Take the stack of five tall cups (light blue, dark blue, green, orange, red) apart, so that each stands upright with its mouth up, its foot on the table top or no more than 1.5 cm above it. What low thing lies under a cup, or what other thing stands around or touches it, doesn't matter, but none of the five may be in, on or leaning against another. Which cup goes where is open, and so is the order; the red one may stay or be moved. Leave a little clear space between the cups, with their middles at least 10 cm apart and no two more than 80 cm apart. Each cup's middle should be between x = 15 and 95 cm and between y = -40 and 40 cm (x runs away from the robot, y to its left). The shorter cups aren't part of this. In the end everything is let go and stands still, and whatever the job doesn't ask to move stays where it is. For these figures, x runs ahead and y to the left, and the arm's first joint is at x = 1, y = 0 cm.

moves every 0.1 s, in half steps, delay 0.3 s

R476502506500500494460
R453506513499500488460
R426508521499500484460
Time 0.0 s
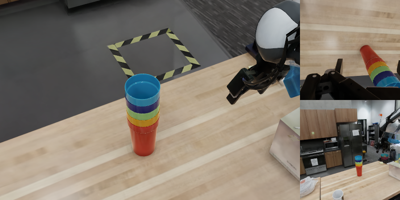C549 R551681408469595507419477446089e593592289

R410508532499502480461
R407510538501502480470
R407510542501502480479
R407510544501502482488
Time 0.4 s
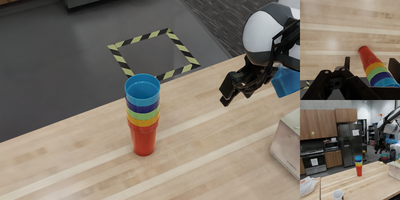C549 R544682408472596506418480446062e591591291

R409510546501502482500
R407510546501504482500
R405510546501504482500
R405508546501502482500
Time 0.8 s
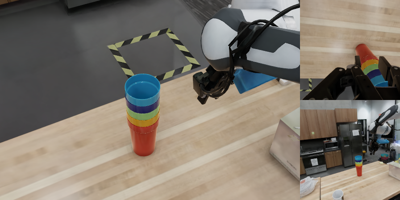C549 R530683411480598505417486446036e585589299

R403508546501502482500
R403508546499502484500
R405508542499502484500
R407508538497502482500
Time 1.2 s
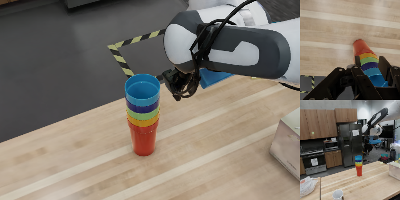C549 R517685415488599506416493446036e578589309

R416506535497502482500
R426504531497504484500
R438502528497504486500
R456500523499504488500
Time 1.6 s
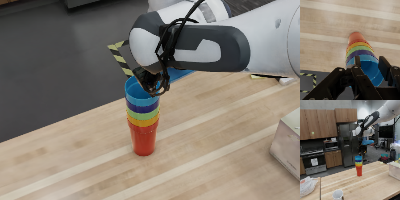C549 R503687420494600506416499446036e571589319

R465500520499502488500
R471498516499502488500
R475496512499502488500
R477496511499502490500
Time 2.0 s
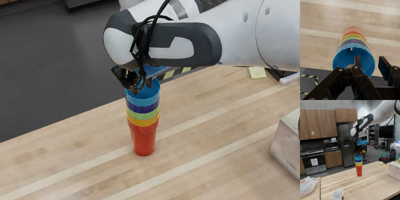C549 R494688423499600505416502447036e565591327

R477496511499502490500
R479496509499502490500
R479496509499502490500
R483496509501502492500
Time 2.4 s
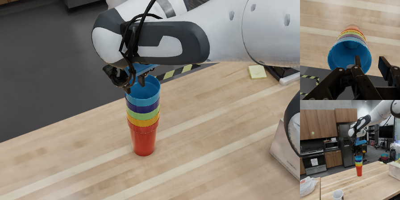C549 R490688424503600505416505446036e562593330

R489496507501502492500
R496496504500502494500
R500496502500502494500
R502494502
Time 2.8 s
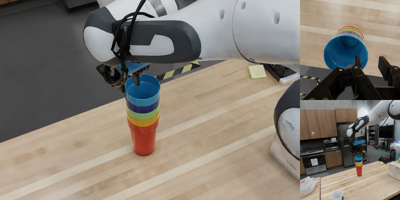C549 R487689425505600504416506446036e560594333

R502494500
R500494500
hold
hold
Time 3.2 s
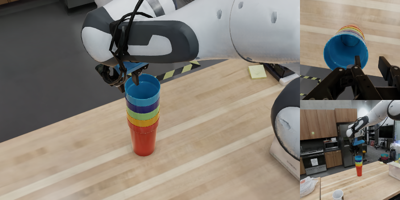C549 R487689426506600505416508447036e559594333

hold
hold
hold
R498524504
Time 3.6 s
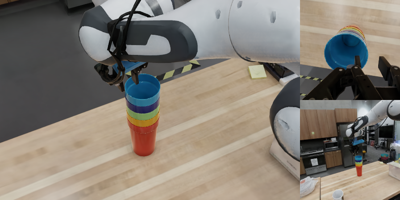C549 R487688426508600505416509447036e559595334

R496548506
R493568508
R491580509
R493566508
R496548504
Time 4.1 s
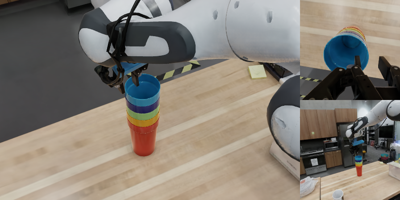C549 R487691426509600504416509447036e558595335

R498526502
R500512500506500504500
R502506500506500504464
R502504498506500504464
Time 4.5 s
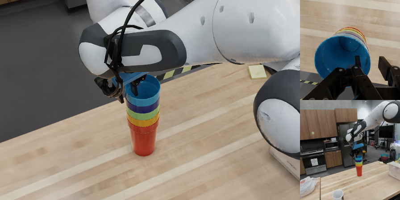C549 R486700427510600502416509447036e555597339

R502504498504500504467
R502504498504500504477
R502504498504500504486
R502502498504500504495
